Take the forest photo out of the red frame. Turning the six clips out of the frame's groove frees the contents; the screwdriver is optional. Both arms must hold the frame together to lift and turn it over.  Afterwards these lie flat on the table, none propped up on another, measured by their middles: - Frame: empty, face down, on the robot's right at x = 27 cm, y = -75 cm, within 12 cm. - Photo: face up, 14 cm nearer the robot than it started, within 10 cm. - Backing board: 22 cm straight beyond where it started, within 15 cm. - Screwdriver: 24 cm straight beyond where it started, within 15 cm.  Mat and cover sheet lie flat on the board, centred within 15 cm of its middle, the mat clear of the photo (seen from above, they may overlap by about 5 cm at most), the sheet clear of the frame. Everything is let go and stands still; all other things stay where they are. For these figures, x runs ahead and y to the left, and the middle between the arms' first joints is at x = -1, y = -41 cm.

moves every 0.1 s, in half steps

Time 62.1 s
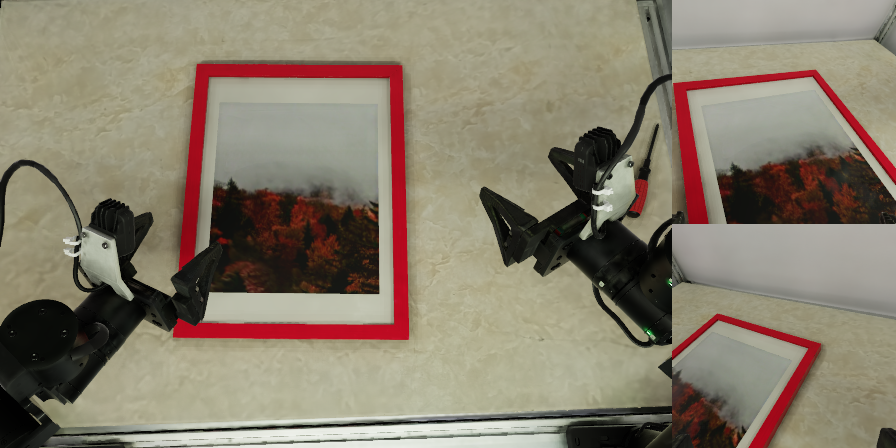C575 R549630301448531580585511551094 L456644289546536581589479459094

R543524502487512492460 L491518487481500508460
R584546505474526484460 L483538475464502515460
R622568507462536480471 L473552465447500522473
R640572505456542479495 L471546462441498520500
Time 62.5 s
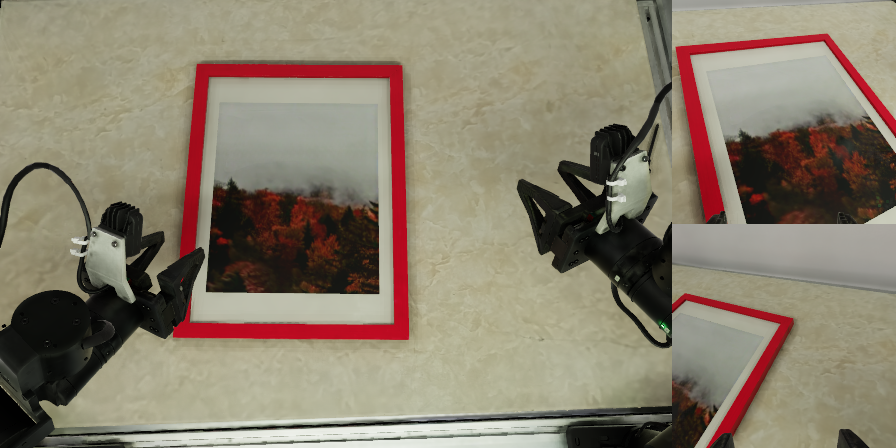C575 R560637302460544580591510540053 L453650286542551575591481462053

R640576502453544482500 L470550457435496519500
R637580497451544483500 L470566453431496519500
R634586497448544485500 L467574450426494520500
R633592498446542486500 L467572450428492519500
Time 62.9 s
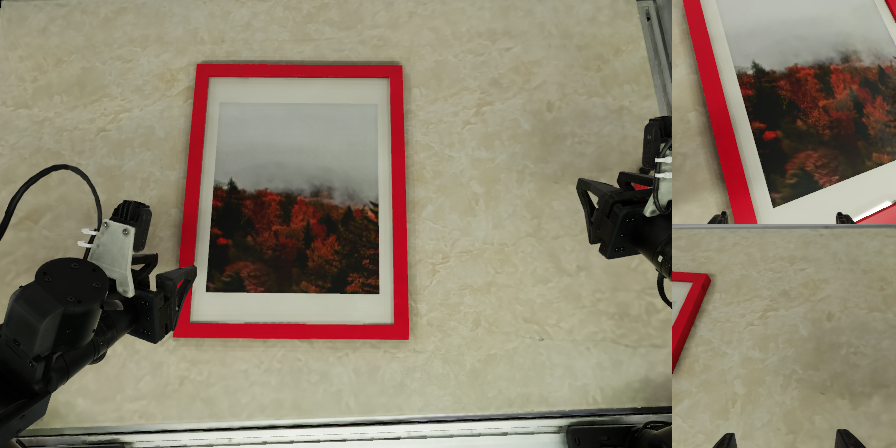C575 R582648304484564575599508515051 L449660281533576556594481470052

R628596498444542490500 L470564450428488516500
R623594497447540493500 L473562451430486515500
R614594499449540497500 L477560453430484512500
R610596501450540498500 L479560456430482512500
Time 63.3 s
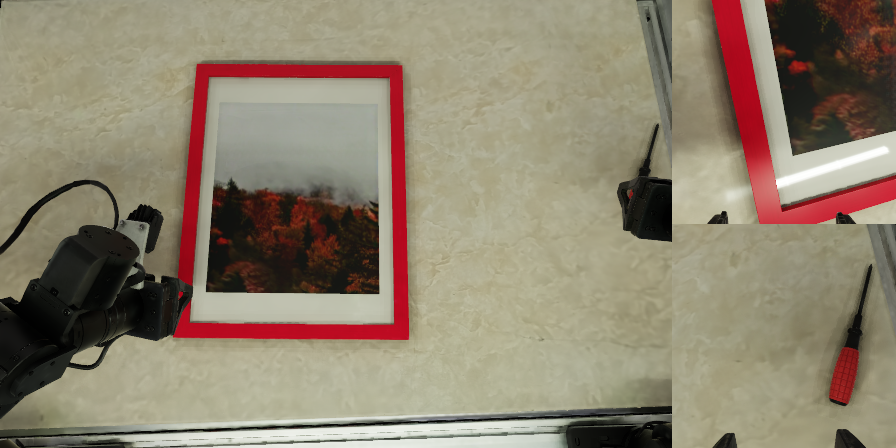C575 R603664305503583556599504489051 L445671275523593529597482483052

R596604508450540501500 L484558463432480511500
R585610514451540503500 L487558468432480511500
R552578508465528502500 L493534476451484507500
R528540498481518501500 L497510482471488501500
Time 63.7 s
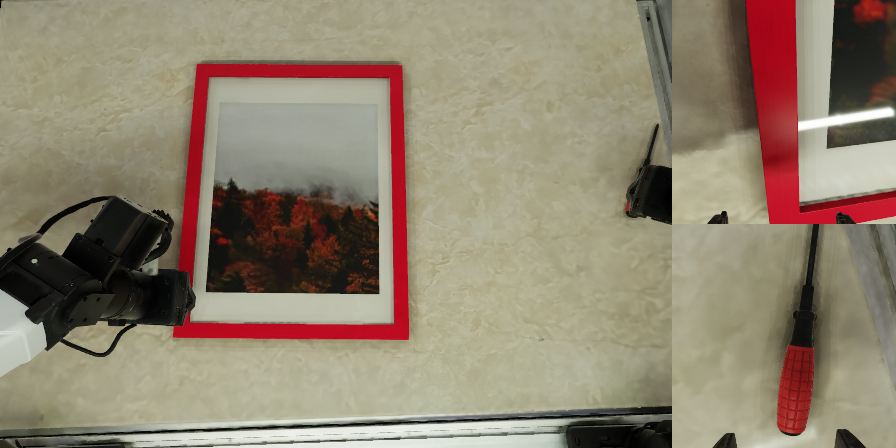C575 R614680308509594534596501473051 L443682273515599503599485495052

R513504491494510499500 L500490483486492498500
R511490495499508498500 L501482492492494496500
R511490495499506496500 L501482494493494497500
R511492495499506496500 L501482494496496498500
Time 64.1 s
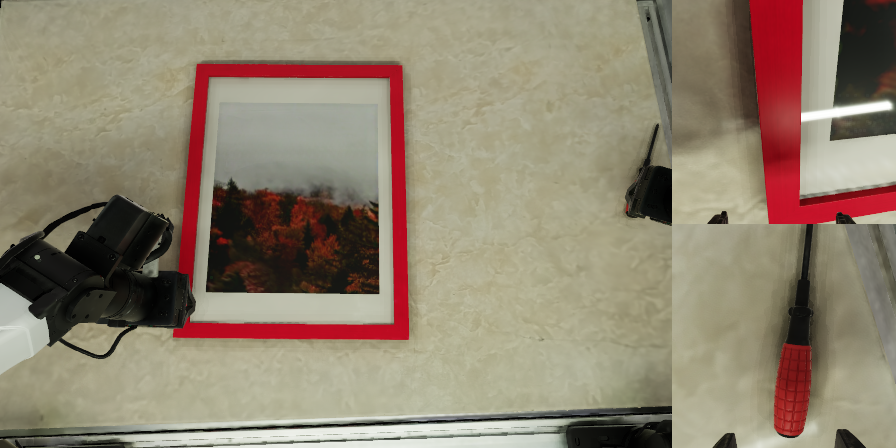C575 R614681308509594533596501471051 L443681271515599500599485497052

R510494493498506497500 L500486497
R507494495 L499490496
R505494497 L499494498
R504494499 L501496502
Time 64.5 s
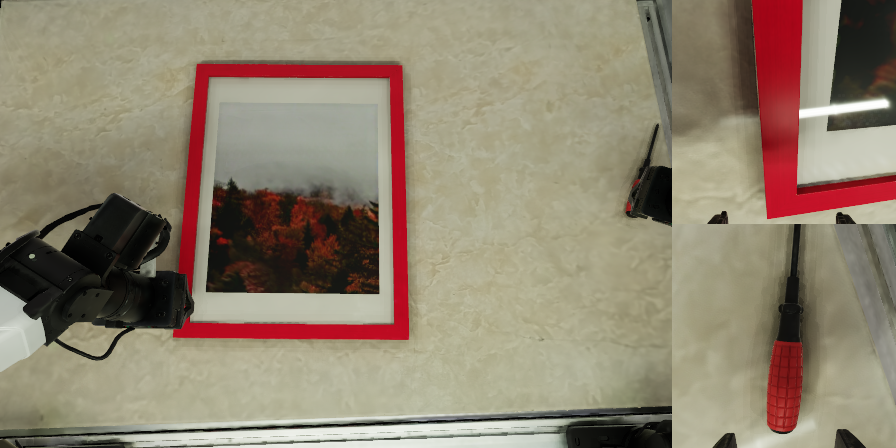C575 R615680307511594531595499469051 L443680271516599499599484498052

hold
hold
hold
hold
hold
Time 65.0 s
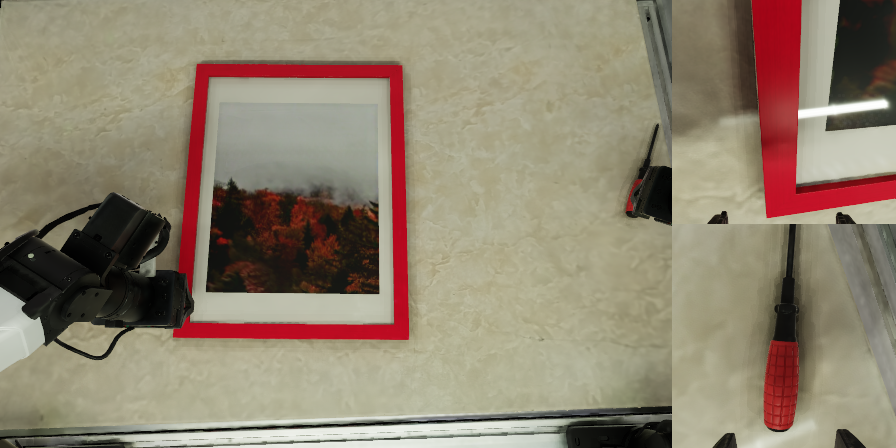C575 R615680307511594531595499469051 L443680271516599499599484498052

R498520504509502499489 L503518508500500500490
R497536507515506494489 L506534513500500500489
R499540506515506494493 L506536513500500500493
R499538513517506493500 L505546511
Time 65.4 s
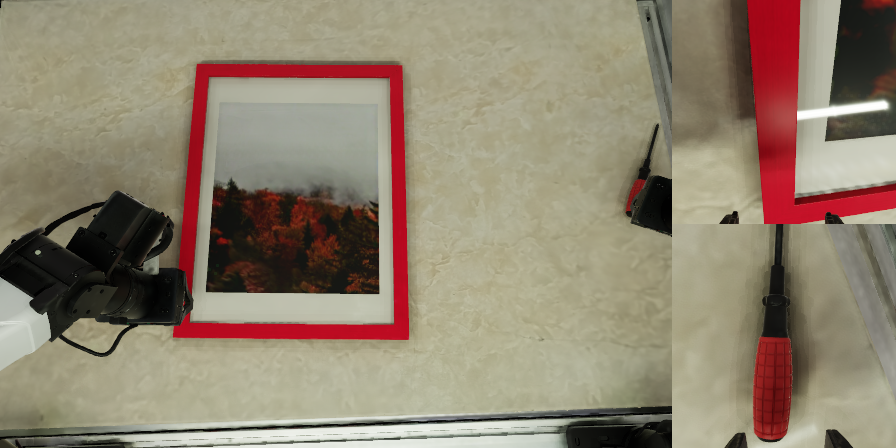C575 R616684305514593534594498466041 L444682272516599499599484498042

R499528527520506493500 L502546506
R499530527520506493500 L498548501
R498534521517506496500 L497550495
R499532516510504498500 L495544493
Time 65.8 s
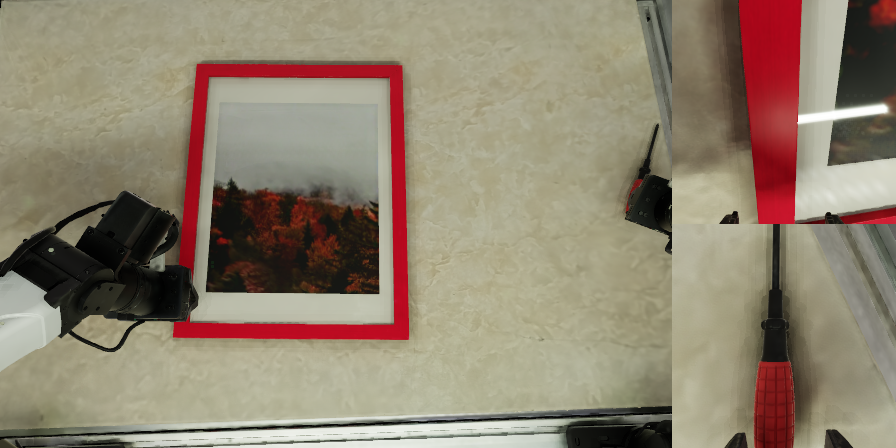C575 R617686308517589541593499463041 L444685273516599500599484499042

R496532512506502498500 L495540493
R497532509 L495540493
R495534506 L494542492
R494538502 L493544490
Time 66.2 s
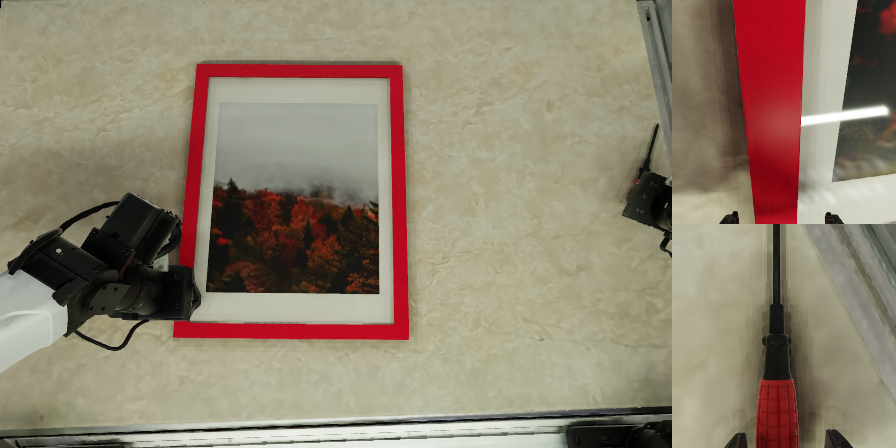C575 R617687310518588544592500462041 L445688274517599500599483499042

R494534499 L493538490
R495530496 L493532490
R494526495 L493526490
R494524495 L494526487
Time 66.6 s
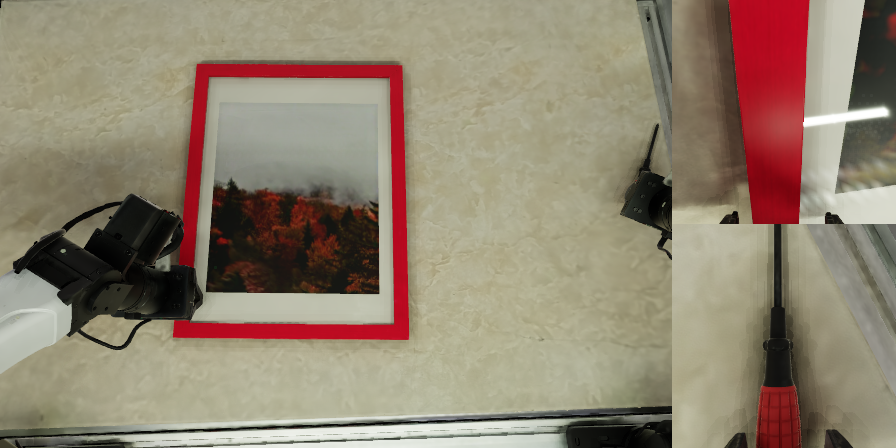C575 R618688311518588544592500461041 L445689274517599501599483498042

R493524493 L492526486495502503500
R493526493 L492526486495502503500
R493522493 L492522489
R495514496 L494516492
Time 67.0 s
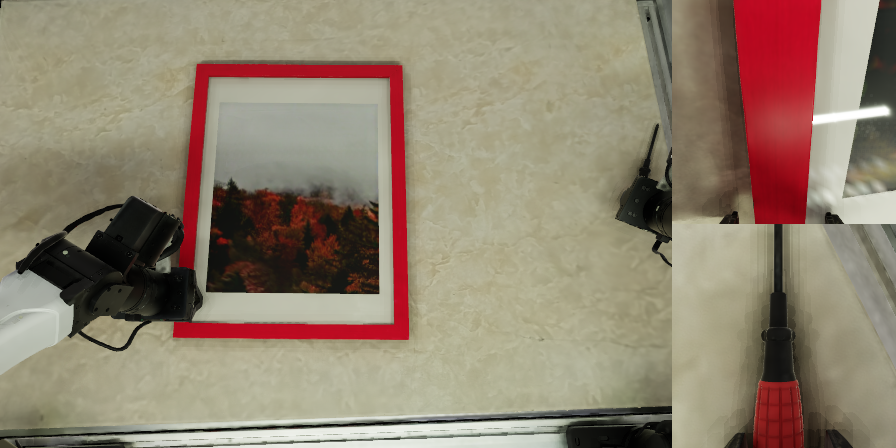C575 R617691309518589543593499462041 L444690274517599500599483499042

L494516492
L494516492
L494516492
L494516492
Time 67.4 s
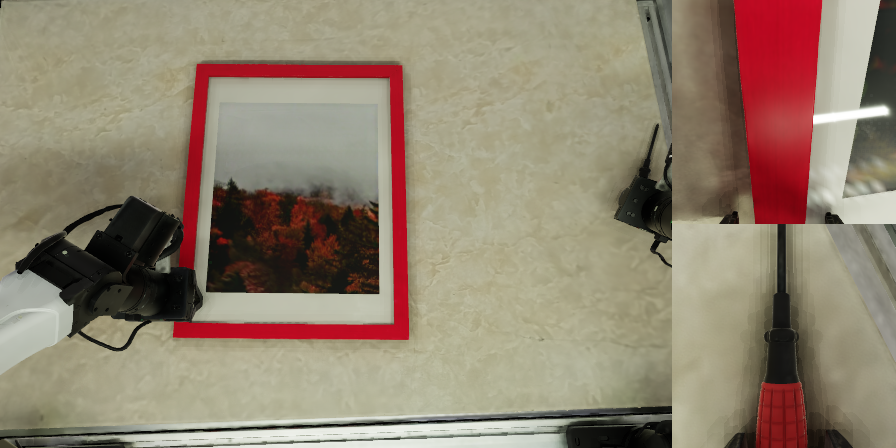C575 R617691310518588543593499462041 L444690274517599500598483499042

L494516492
L494516492
R499500498500500500471 L494514492497502502467
R499500498500500500471 L494514492497502502467
R499500498500500500482 L490514492497502507479
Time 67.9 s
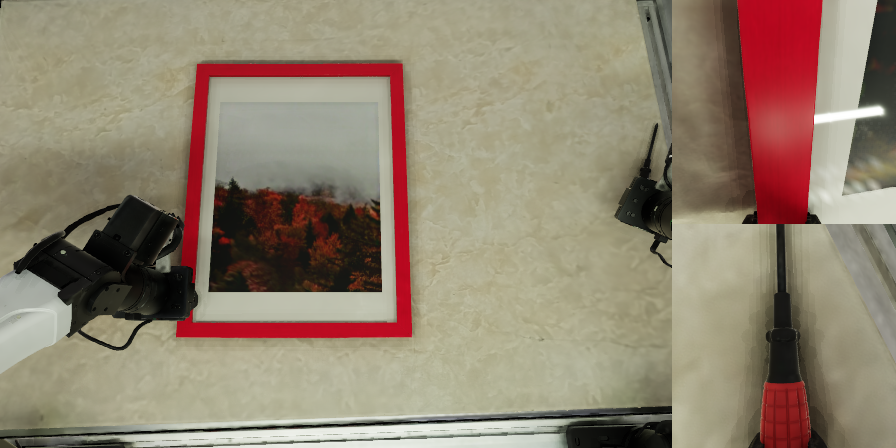C575 R617691310518588543593499462021 L445690274519598500598481499022

R499500498500500500491 L488516489496502508487
R499500498500500500491 L488516489496502508487
R499500498500500500491 L488516489496502508487
R501472504 L490492490496502512490
R501444509 L490466490497502517490
R500422524498496501490 L493454493498502518490
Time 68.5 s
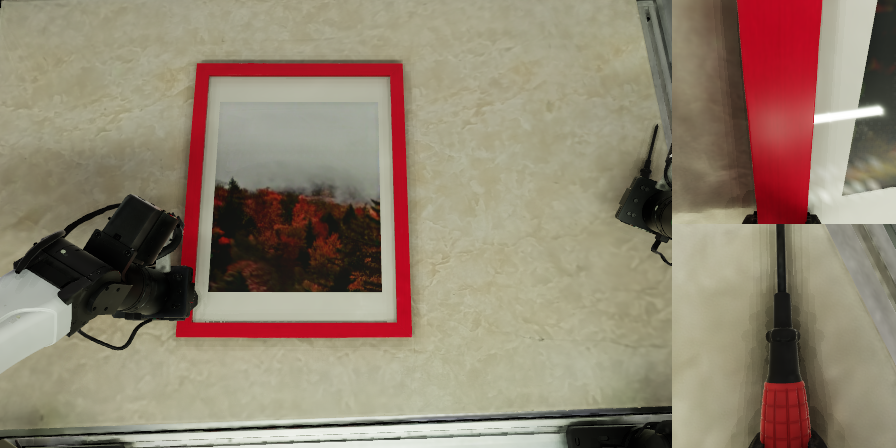C575 R617690310519589542592499462021 L445689274518598500598482499022

R503402542501494502490 L493442493498502521490
R502404559503490500490 L487452502498512518490
R502418562498484501490 L479464512500522514490
R499442564496480501490 L468476535501534512490
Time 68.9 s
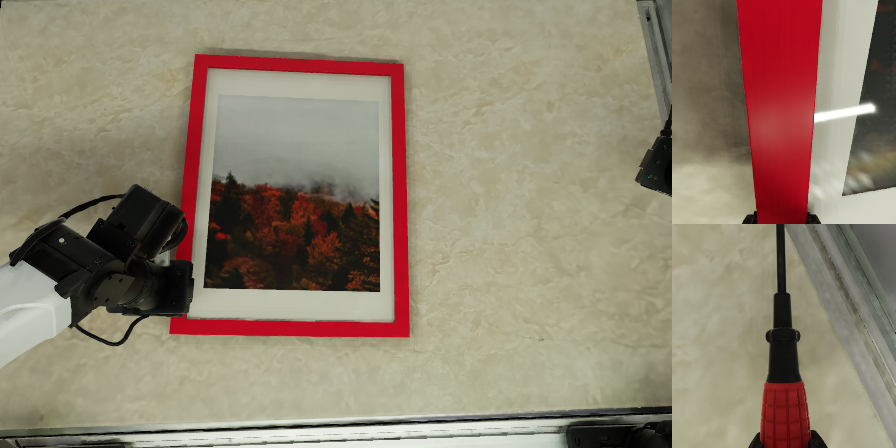C575 R617675321518587546593500464021 L444684275512599499599488497022

R498464570491478501490 L461482552501548512490
R500482570490478502490 L459484577501566512490
R501486575491478501490 L460482594504582512490
R503486581494480502490 L469480599505594511490
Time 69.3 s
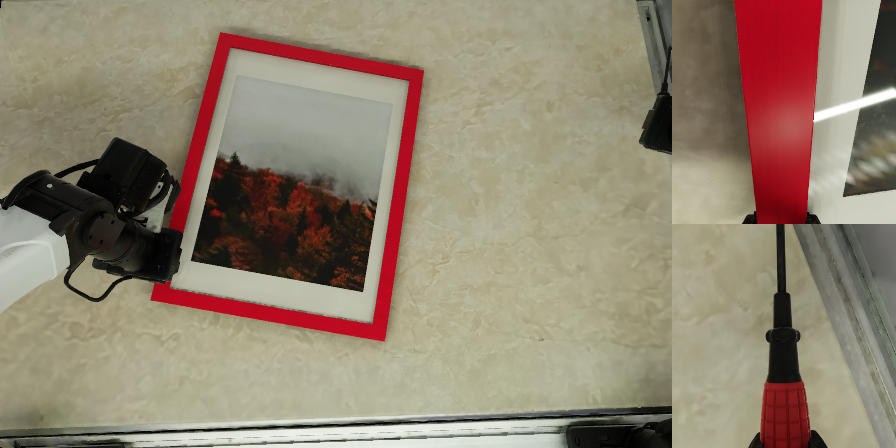C575 R617672333515588545596499472021 L438685288508600497597491478022

R502490584497480502490 L475480600506600513490
R504496585497480502490 L487476597506602513490
R504504583497478502490 L494476597506602513490
R504508583497478502490 L507476590506602513490
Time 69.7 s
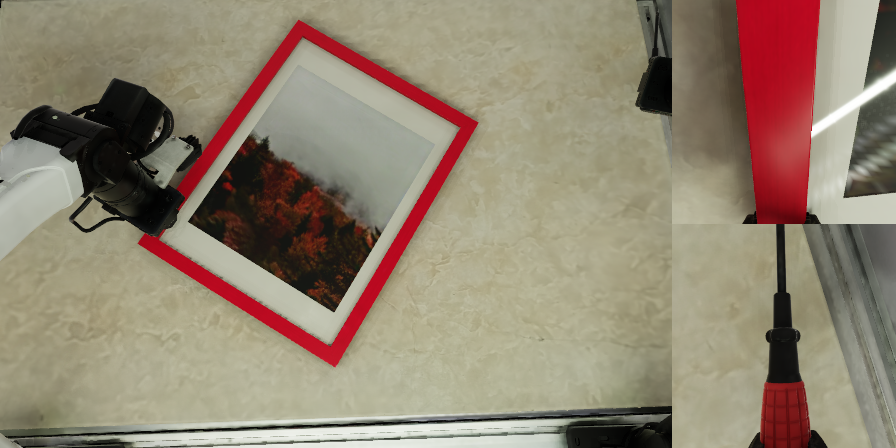C575 R617672348512588546598498478021 L438685306504600498582495443021

R501512582497478502490 L513476586506602513490
R500518580498478504490 L527474577508600511490
R498524577498478504490 L538472571508600511490
R496536571498478504490 L553472558510598510490
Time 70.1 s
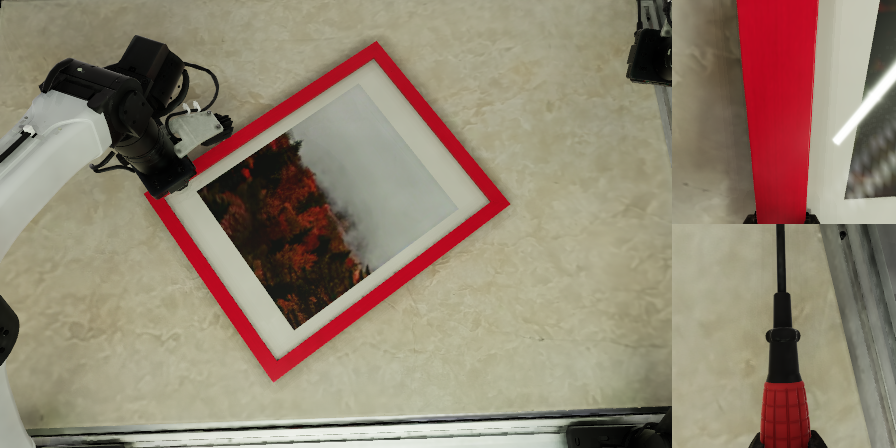C575 R617677361508588546599498486021 L442685320502600501555500416021

R494542568500478503490 L570472548510600510490
R490554556500482503490 L578474531510592510490
R486562546500486503490 L575474521509586509490
R488548528500490503490 L560484512503570508490
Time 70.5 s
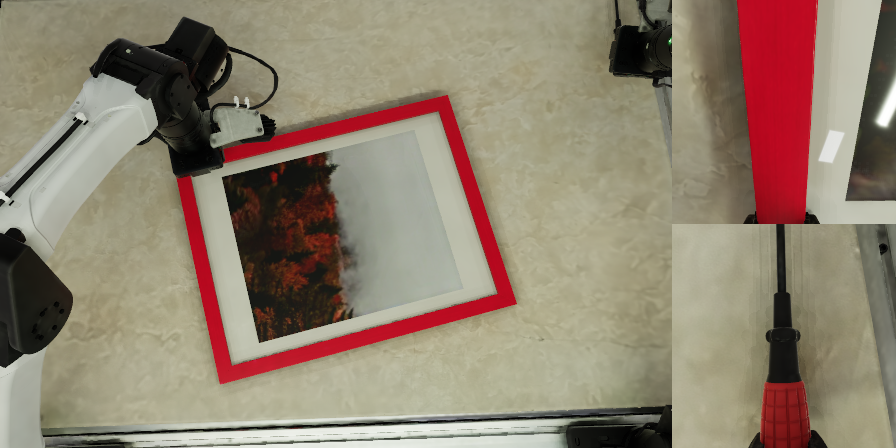C575 R616688369506590544600498490021 L454685326501600505521504402021

R490528521504490502490 L546492510497558507490
R494508519507492503490 L525508504493540505490
R494506516507492503490 L509524496489528505490
R495506513506492501490 L503512491491522504490
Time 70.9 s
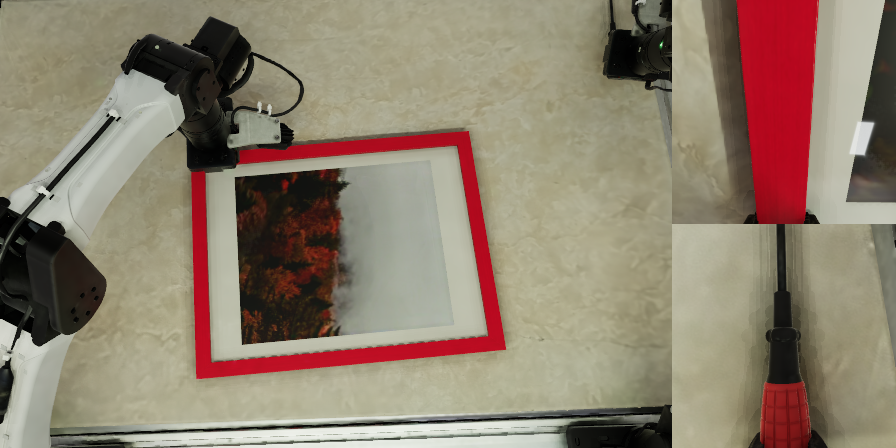C575 R616690370506589545600498491021 L458689328501600501508501400021

R500500500500500500490 L500500500500500500490
R500500500 L500500500
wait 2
L498500497
L499500496
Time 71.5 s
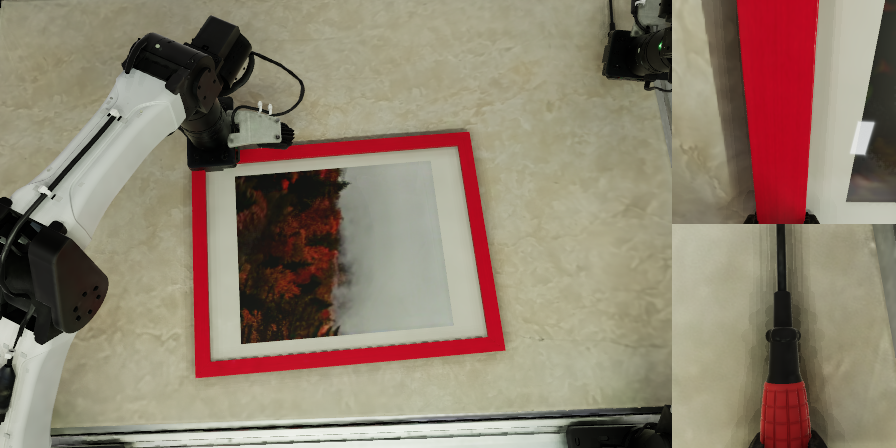C575 R616691370506589545600498491021 L458689328501600501508501400021

L498500497
L498500497
R498496504 L498500497
R498496504
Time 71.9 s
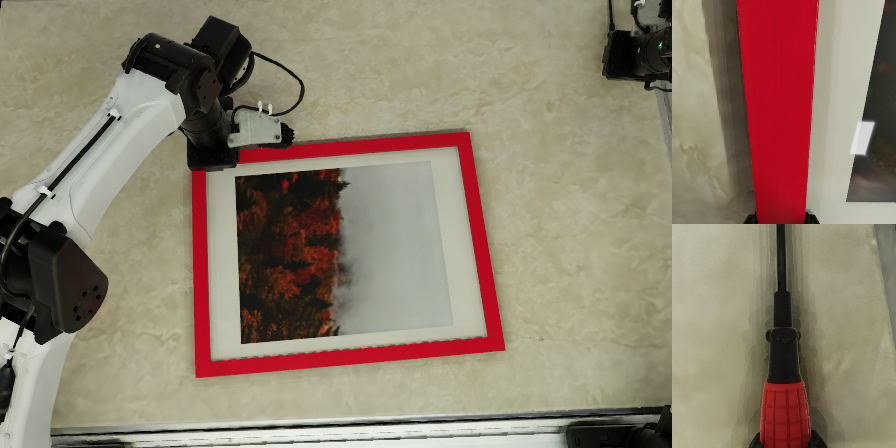C575 R616691370506589544600498491021 L458689328501600501508501400021

R498496504
hold
hold
hold
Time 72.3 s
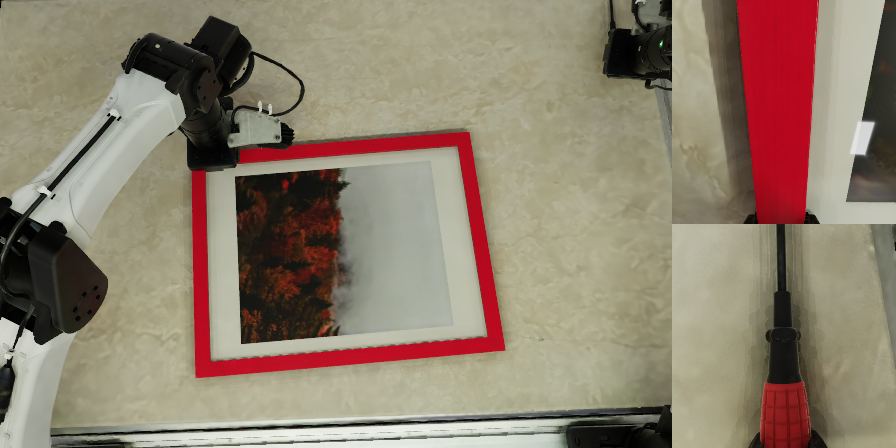C575 R616690370506589545600498491021 L458689328501600501508501400021

hold
R499504498 L499500496498500501524
R499508498 L499500496498500501524
R500508500500500500530 L499500496500500500520
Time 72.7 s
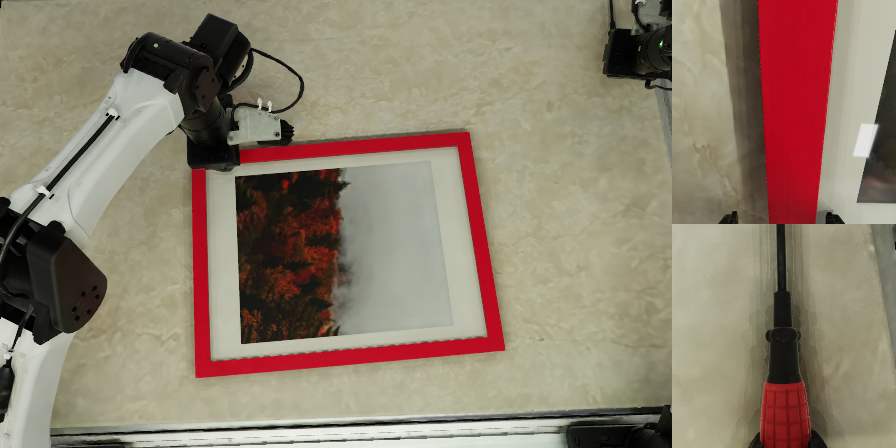C575 R616690370506589545600498491024 L458689329501600503508503400043

R500508500500500500531 L499502488
R500508500500500500524 L499502488
R500508500 L499502488
R500506500 L499502488
R500506500 L499502488
R500506500 L499502488
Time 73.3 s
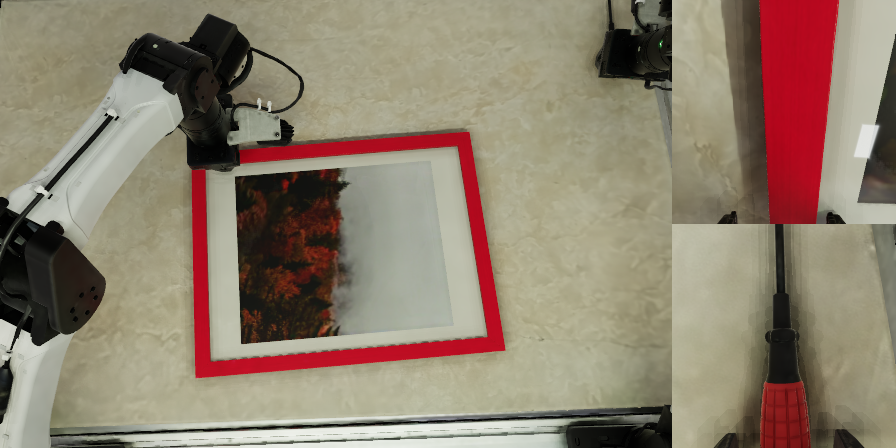C575 R616690370506589545600498491050 L458689330502600504508503400043

R500506497 L499478488502500503500
R500506497 L499456488511500505500
R498480487 L499432488517500507500
R498450480 L498410497526500509500
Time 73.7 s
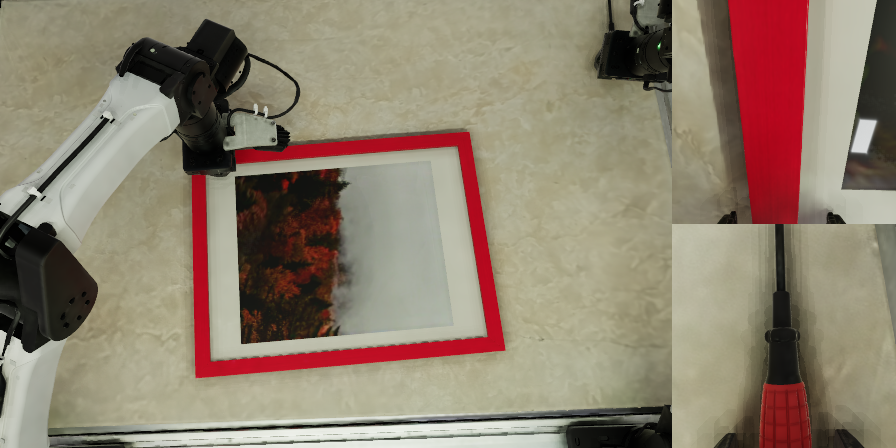C575 R616691370506589545600498491050 L456688327499600503508504400043

R497426468 L508398455528500502500
R496402459 L515396409527500496500
R483376444506494501500 L518410365521500492500
R471356435513486501500 L530422365524500486500
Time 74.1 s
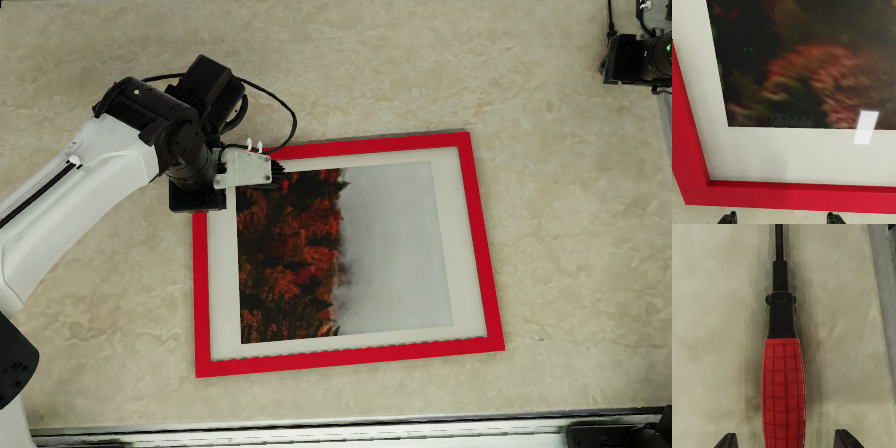C575 R615686363505591542600498491050 L455678309497600508506508400043

R455364414516480501500 L535450368523498484500
R445374411521476502500 L533474365520496486500
R439398406523474501500 L531486363517494486500
R438418407523474501500 L531490363519494485500
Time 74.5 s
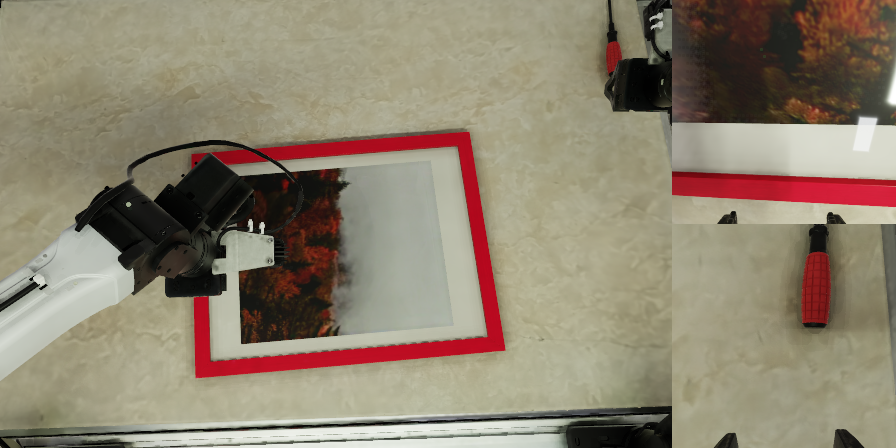C575 R607673346500589545600499501050 L458677282500599511504511401043

R439426409524474503500 L529494363517492483500
R438430411526474502500 L530500365517492483500
R439432409527474503500 L528514366515490482500
R438436407527474503500 L528528368513488484500
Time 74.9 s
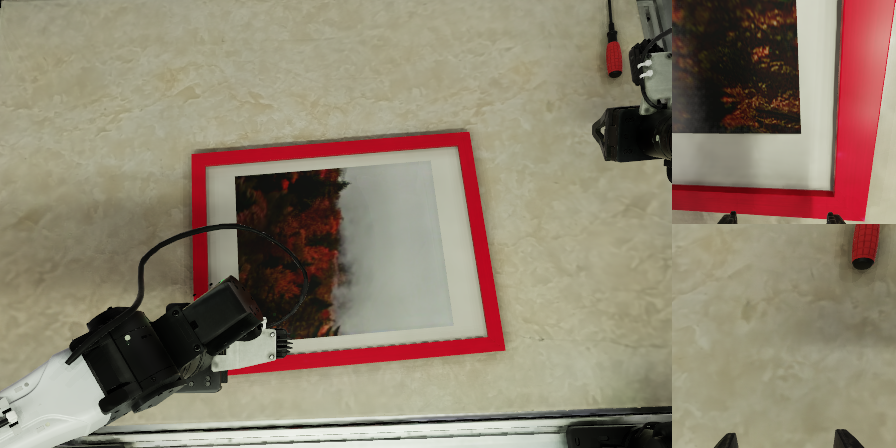C575 R597668329494587550599500512050 L459681256504599514501513401043

R456446443521482502500 L522518419511486485500
R475456478516488501500 L521500471511484488500
R493468507513494501500 L522484511511484488500
R499480508507496500500 L519482521512488489500
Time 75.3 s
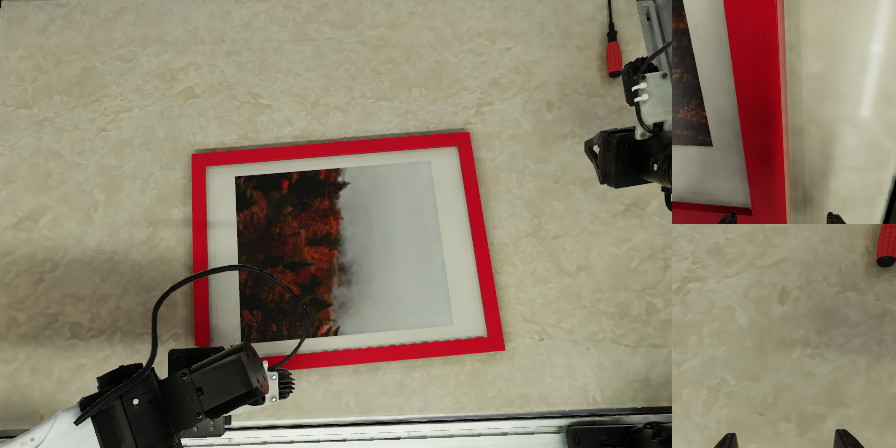C575 R592664323490584554598500518050 L460684247506599515504515401043

R500480507507496500500 L516482516509494491500
R501482504507496500500 L513482515509496491500
R501482504506498501500 L512484511507498493500
R501482504 L511486509505498494500
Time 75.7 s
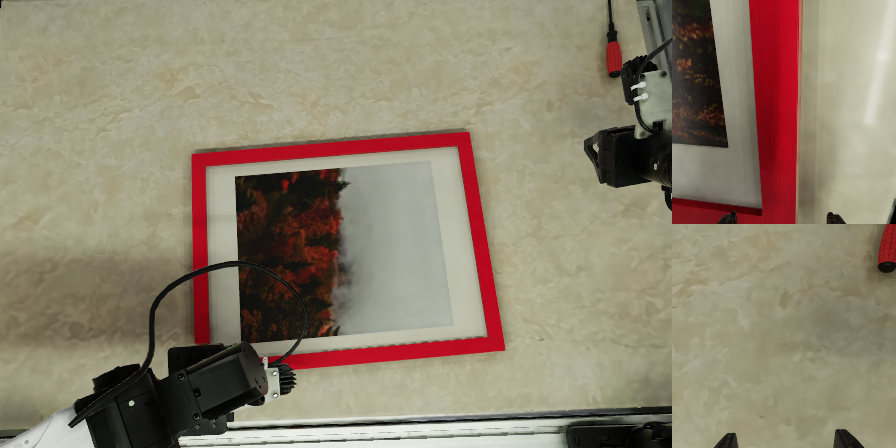C575 R592664323489583555598500519050 L461683248508598518507517402043

R502484503 L507490507
R502486503 L505494504
R504488502 L506496501
R504492502 L506496501
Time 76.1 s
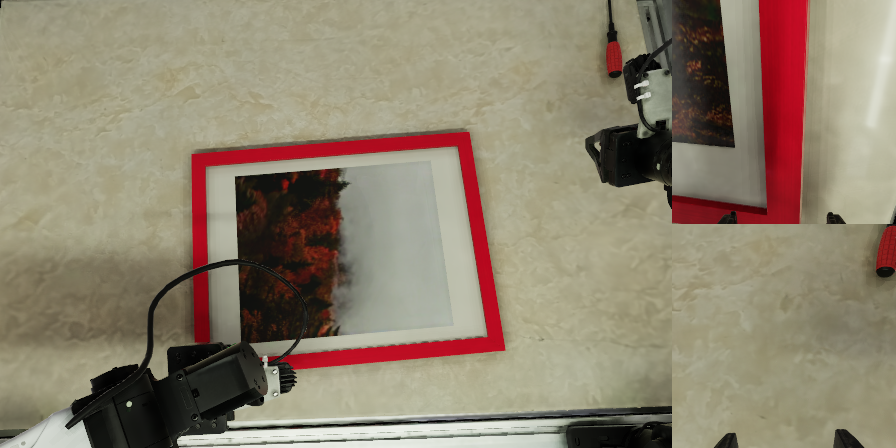C575 R592663324489582556598500520050 L461682249509598519508518402043

R504496502 L506496501
L503498500
hold
hold
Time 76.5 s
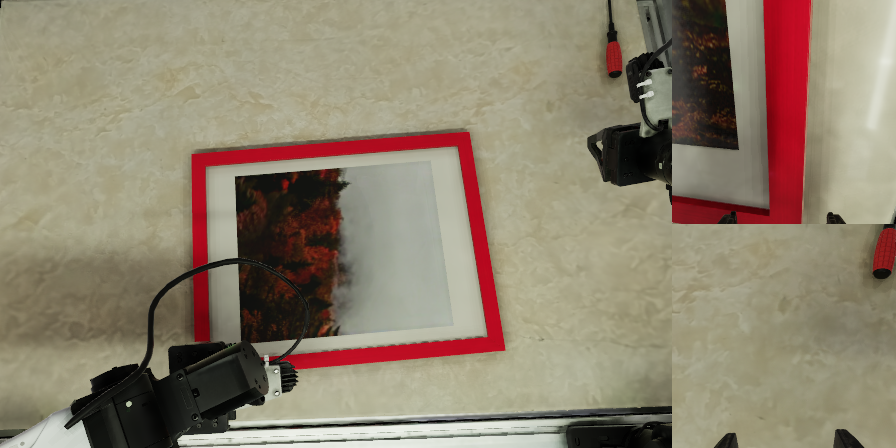C575 R592662324489582556598500519050 L462682249509598519508518402043

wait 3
L507514503
L515526504
L515542504
L511554502501502504500
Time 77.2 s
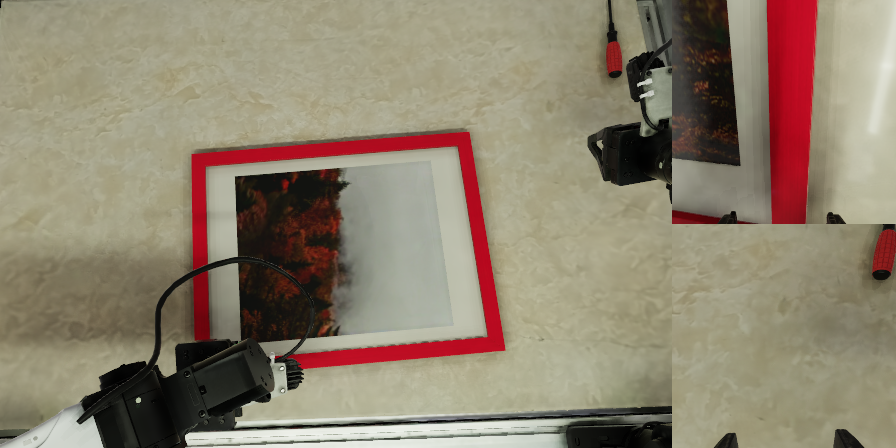C575 R592662324489582556598500519050 L464684250511597520508519402043

L503554500
L493552497
R487496485513476505500 L489542495
R475492471530454511500 L488532494499500506500
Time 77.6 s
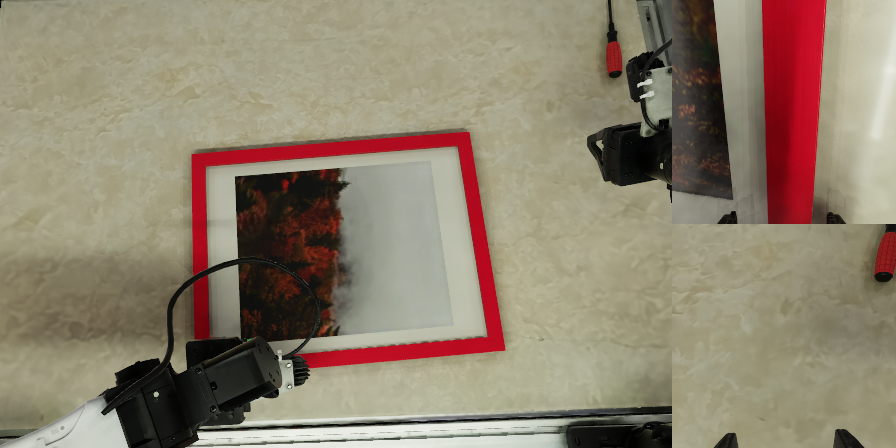C575 R592662323486581557597501523050 L466688251511597521508520402043

R462494463545434512500 L488524494497500507500
R449490469557420512500 L484522491497500507500
R436486486569414508500 L481524491496500508465
R430488490576412503500 L481524491497500509465
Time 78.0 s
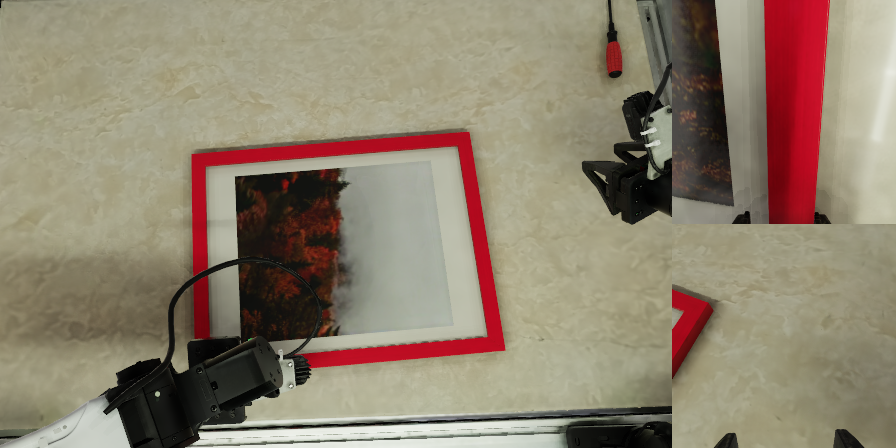C575 R588663317462566565586498552050 L466689251512597521508520402026

R429490489582412499500 L483504493493500507478
R430482490588414497500 L485484496487500506488
R433482491591416495500 L484462499479500505488
R435492487590418493500 L488440501471502503488
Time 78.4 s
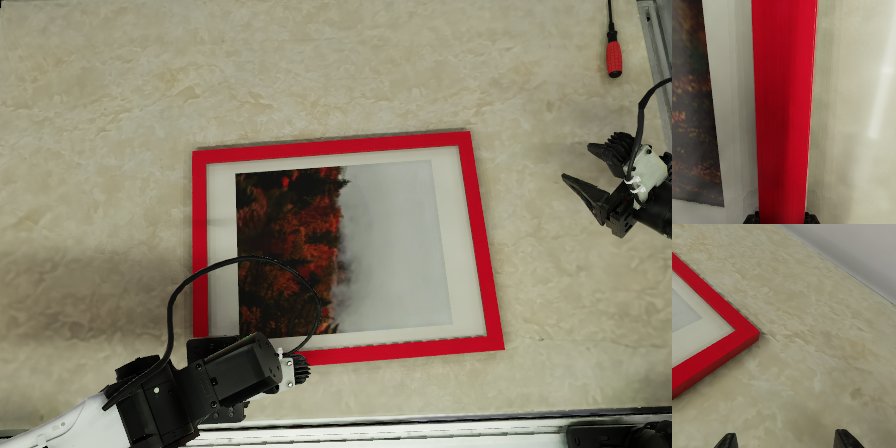C575 R580663316438542566561474575050 L466687252511598518508517402021

R437498480592420492500 L490420502462502502490
R441498478594422491500 L491412501457502501490
R443500474596424491500 L491408501454502500490
R445500470596426491500 L488412501451502500490
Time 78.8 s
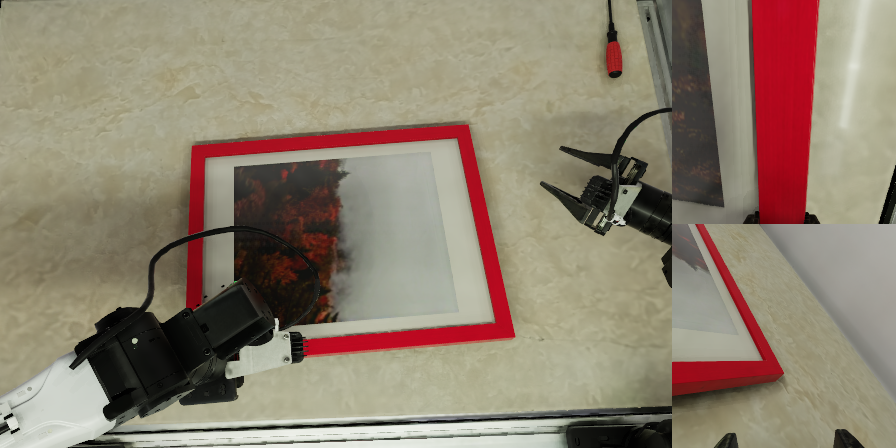C575 R572666315418522553533442575050 L466675255512599502509501400021

R448504468597426493500 L486416500451502500490
R453502472597426493500 L487416499450504498490
R451518471583434496500 L487420495447504498490
R446538465565442499500 L487424492447504498490
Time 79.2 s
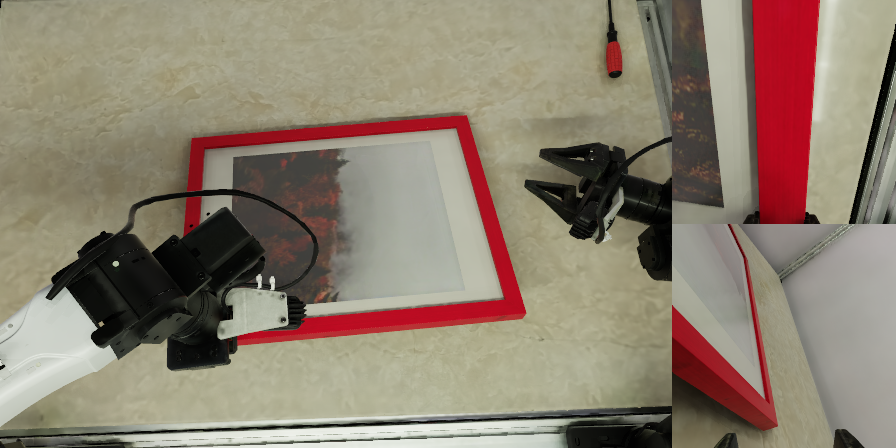C575 R567667314405506532511415551050 L466664261512598486510485402021

R452546463539454500500 L487436485452504497490
R458544464520462501500 L487446478456504497490
R475524471510474500500 L487460468464504498490
R485518479501484502500 L489472464469502497490
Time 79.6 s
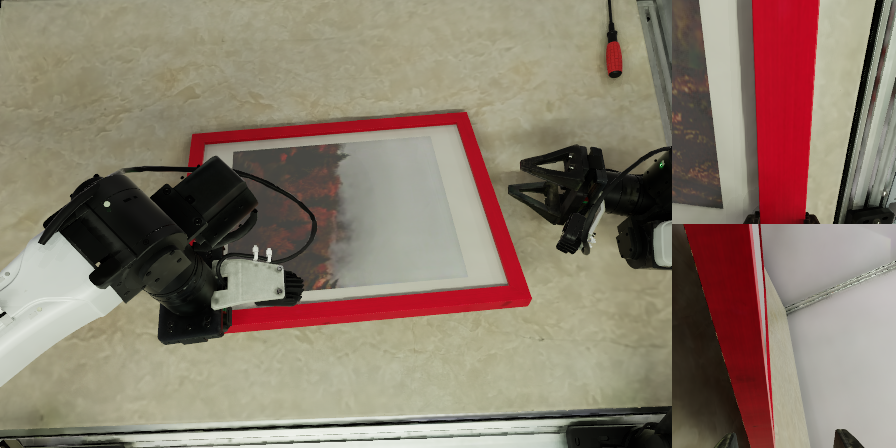C575 R562671312402503517503407536050 L466658264513596477509475404021

R490524478491490501500 L490478461474502498490
R490526478487492502500 L490480458474502498490
R489526481487494502500 L491480460474502498490
R490526482487494502500 L491480460474502498490
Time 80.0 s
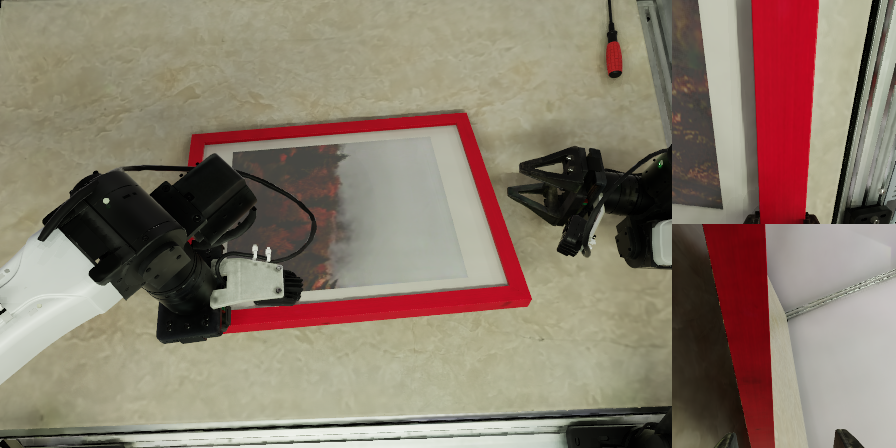C575 R562672311401503515503407536050 L466658264513596475509474404021

R491522484488496501500 L491480460477502499490
R494512487490496500500 L493484461480502499490
R496504491493498500500 L494488467483500500490
R498502494 L494490475487500499490
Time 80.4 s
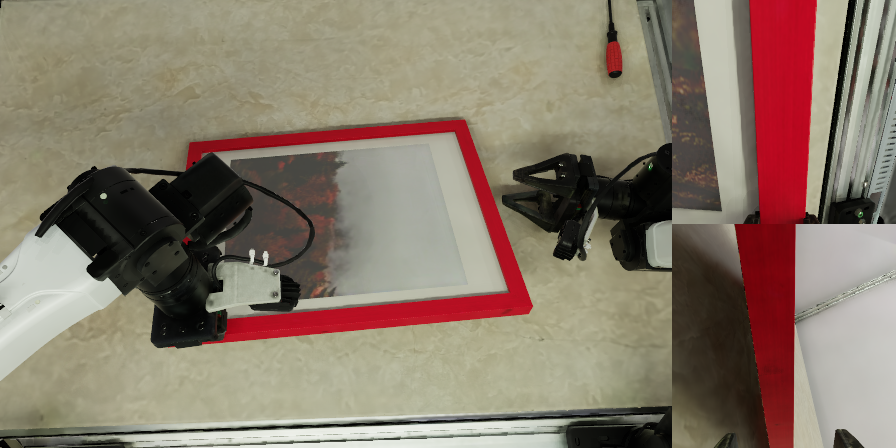C575 R561674309401503513502409541050 L465657261514594469508467406021

R500496497 L495494482491500501490
R500494500 L496496491
R501494502 L498498497
R501494502
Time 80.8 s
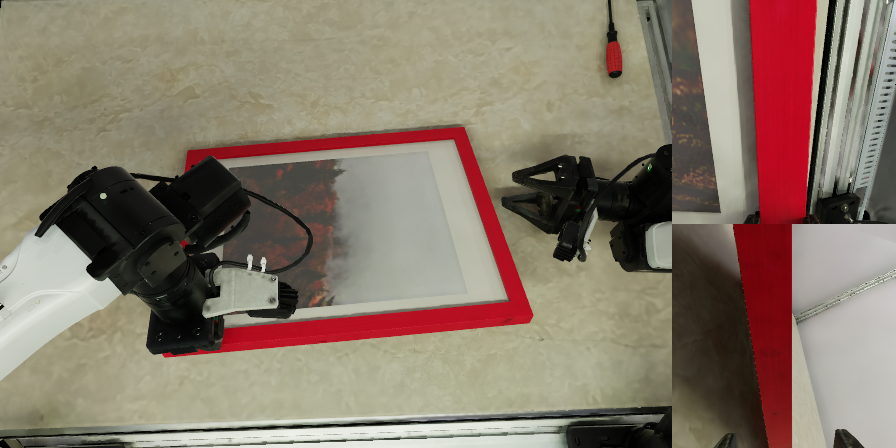C575 R561675309401503513502409542050 L465656259513592464508463407021

R501494502 L499502506
R501492502 L500502507
R501492502 L500502507
R501494502 L500502507
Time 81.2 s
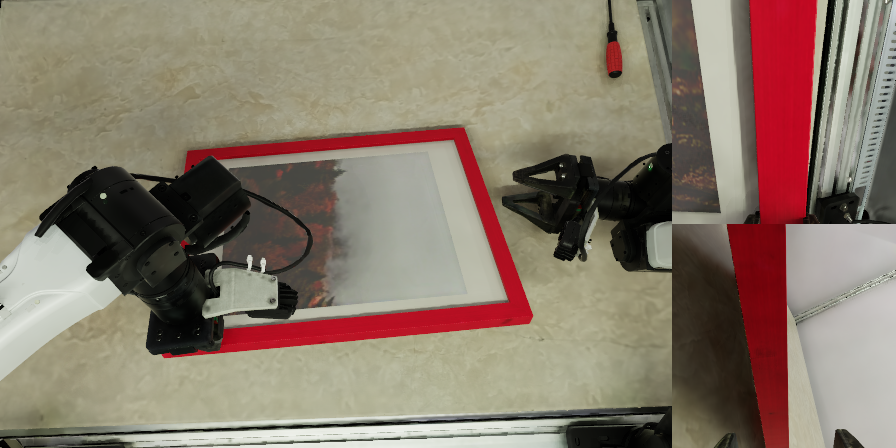C575 R561674309401503513502409541050 L464656259513592464508463407021

L499502506
L499502506
L499502506
L499502506
L501502504
L501502504
L499502506
R471506496500492500500 L500502507
R442510490500482500500 L500502507
R416512488502474499500 L501502504
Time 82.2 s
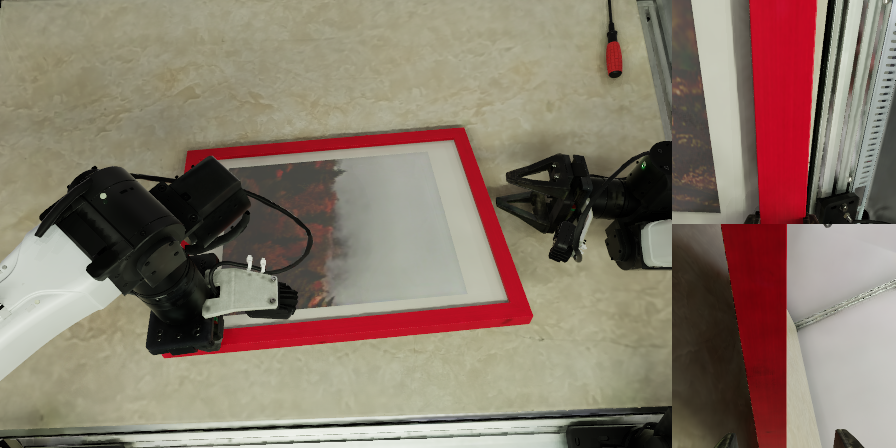C575 R556673308400503508500408539050 L464656259513592464508463407020

R405514490502470499500 L501502504
R431522495497478500500 L499502506
R457526498492486499500 L499502506
R482528498492494499500 L499502506
